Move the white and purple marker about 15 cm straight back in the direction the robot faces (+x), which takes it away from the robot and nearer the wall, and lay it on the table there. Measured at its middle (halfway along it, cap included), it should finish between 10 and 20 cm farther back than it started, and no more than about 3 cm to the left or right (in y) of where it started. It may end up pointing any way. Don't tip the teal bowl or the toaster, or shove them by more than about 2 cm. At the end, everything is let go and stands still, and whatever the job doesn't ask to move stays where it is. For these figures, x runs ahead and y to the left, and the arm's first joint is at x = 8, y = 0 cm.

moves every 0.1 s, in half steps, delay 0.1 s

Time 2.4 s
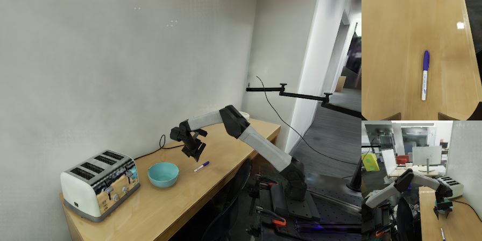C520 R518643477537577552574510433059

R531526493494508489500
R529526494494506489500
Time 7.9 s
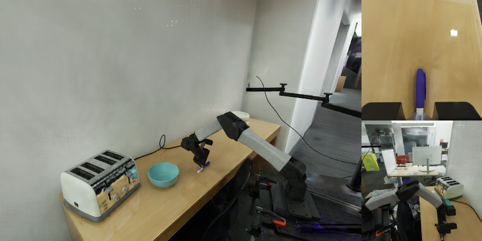C520 R535666489541576550580496441008

R395428548513440525493
R393438543511438526493
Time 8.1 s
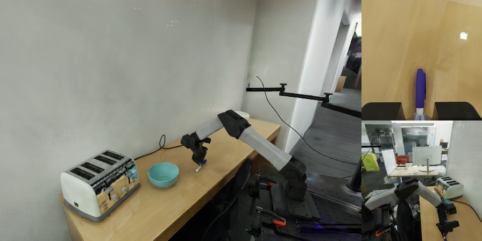C520 R531664492532577555587499451008

R396446538508436524493
R398454532507436522493
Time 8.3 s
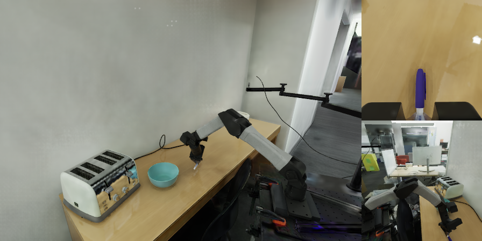C520 R525662495521577560593503463008

R398456532507436522493
R400464533507436522493
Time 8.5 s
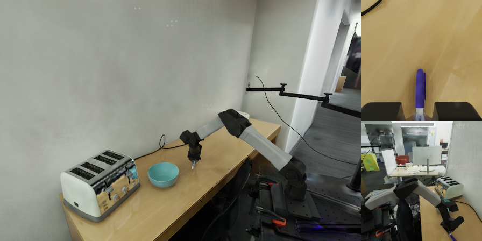C520 R520662496510578562597505477008

R402472533504436522493
R410484534504446520493
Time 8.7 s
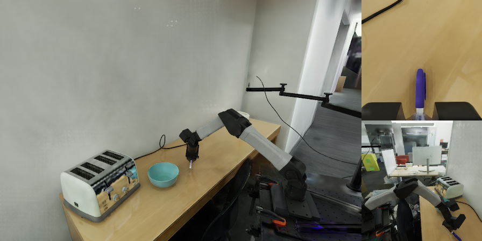C520 R515661498499578562599509491008

R421498528502458515493
R440510516501470511493
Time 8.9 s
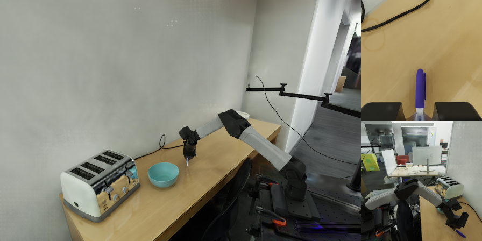C520 R509660501488577563599514503008

R452514505499476507493
R460508502497482506493
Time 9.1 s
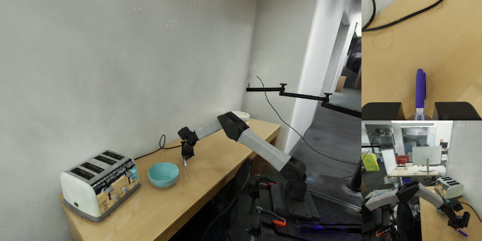C520 R505662503483577562598515509008

R462502503499486507493
R466500502499490507493
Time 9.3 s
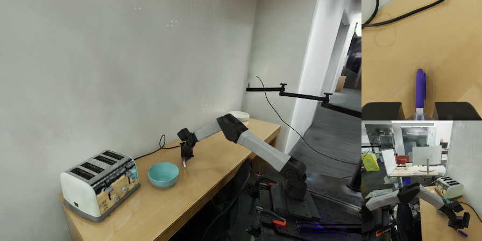C520 R504664503480577561598515512008

R472502499499492504493
R473508497497494503493
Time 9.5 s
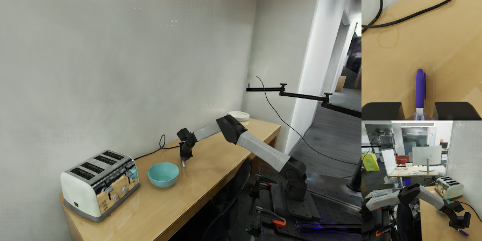C520 R502664504479576561598516514008

R476510494496494502493
R480506490496494502493
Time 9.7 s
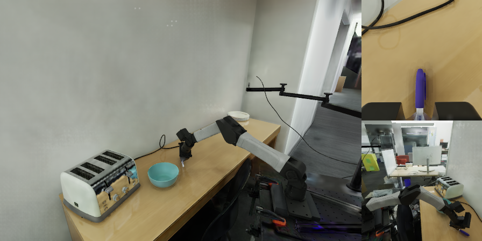C520 R501665505478575562598517514008

R482502487496494502493
R482498487496494502493
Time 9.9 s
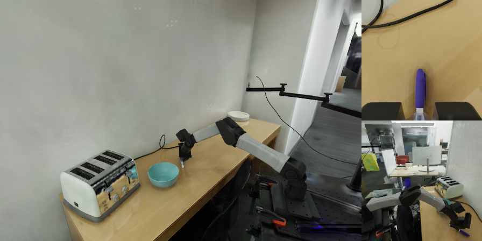C520 R501666505478576562598516514008

R482496487497494503493
R484496488497494503493
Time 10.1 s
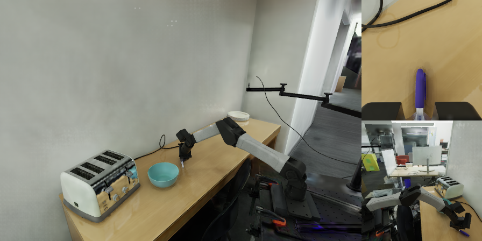C520 R501666505479576561598516514008

R484496488497496503493
R487496491
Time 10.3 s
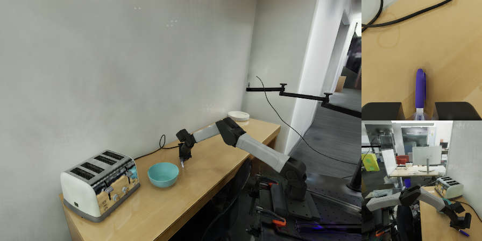C520 R501666505478576561598517514008

R490496493
R491496495
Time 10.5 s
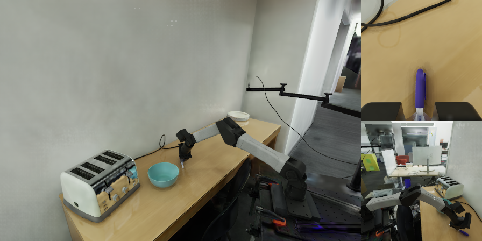C520 R501666505478576561597517515008

R493496496
R494498497
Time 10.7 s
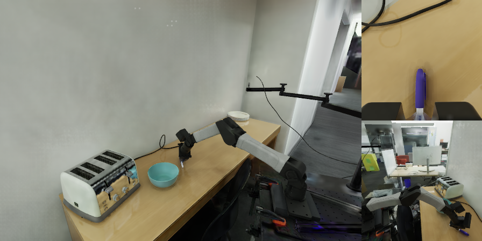C520 R500665505477576560597517515008

hold
hold
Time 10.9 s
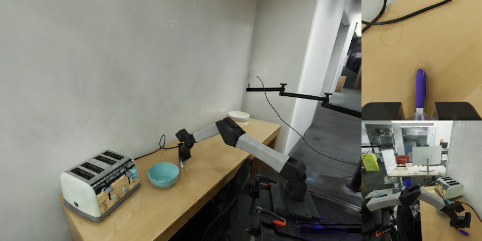C520 R500665504477576560597517515008

hold
R503504500
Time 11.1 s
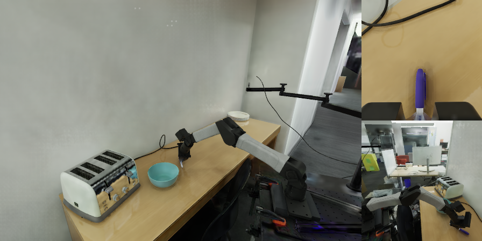C520 R499665504476576560597518516008

R503504500
R503504500
R503504500
R503504500
R503504500
R503504500
R503504500499500499519
R503502500499500499519
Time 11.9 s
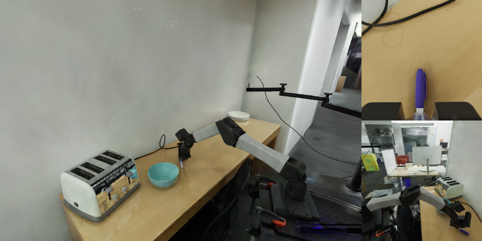C520 R499665504476576560597518515008

R501502501500500500518
hold
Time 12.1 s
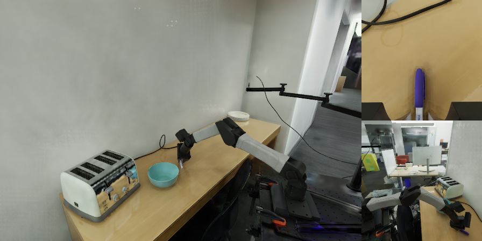C520 R499666504477577560597518515028

hold
hold
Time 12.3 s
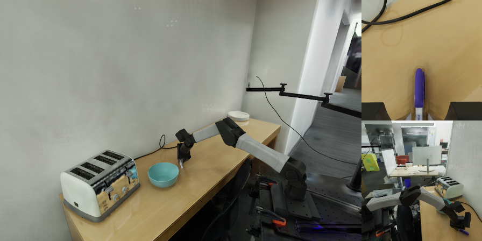C520 R499666504477577560597518515027

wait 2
R500484497500500500505
R501470493500500500505
R511442473500500500518
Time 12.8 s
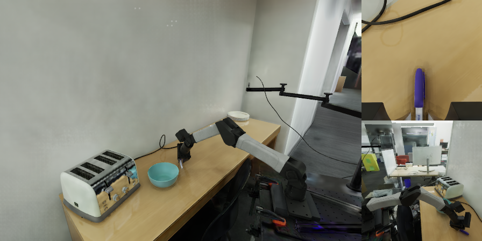C520 R499666504477577560597518515029

R522414452500500500515
R525396436500500500523
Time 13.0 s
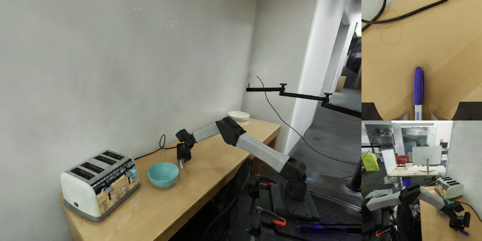C520 R501665501478578559597517515043

R514384443506500505512
R497392465512500511522
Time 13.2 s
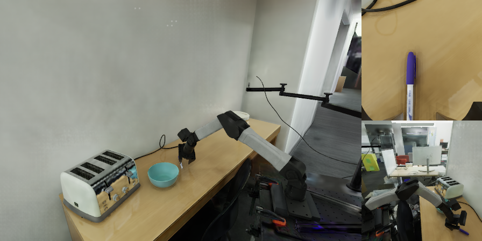C520 R506661494480581555598514515057

R492410482513502512512
R489434501513502512508
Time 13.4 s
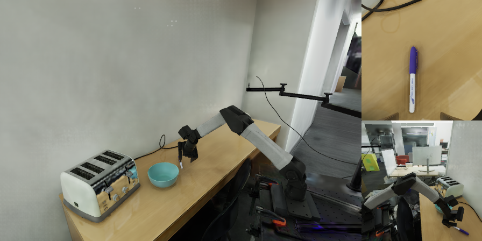C520 R506655490479581555598514516071

R493454507510504507500
R495462509509504505500
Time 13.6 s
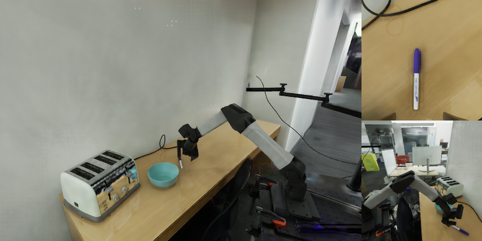C520 R506653489478579557597516516075

R493460510509502505500
R492460509509502505500
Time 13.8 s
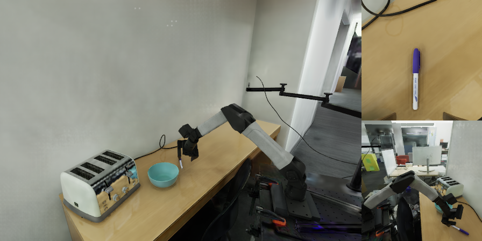C520 R506653489478579557598516516074

R492460509509502505500
R492462509507502507500
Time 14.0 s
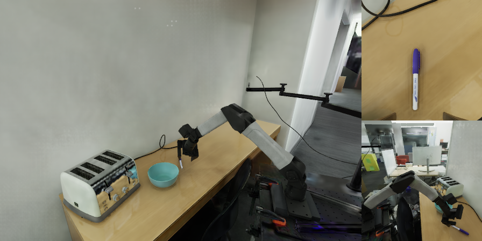C520 R506653490478579557598516516074

R492466509506502505500
R492478506504500504500
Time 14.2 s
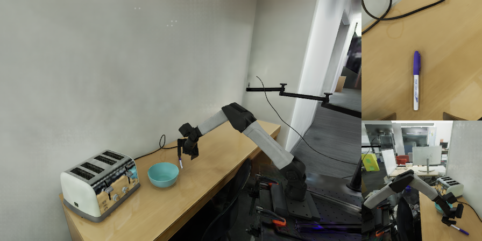C520 R506650490478578559597516515074

R499494501
R500506497
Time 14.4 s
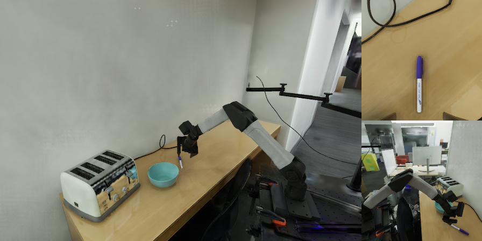C520 R505647491476576560597518515074

R504510496
R504508496
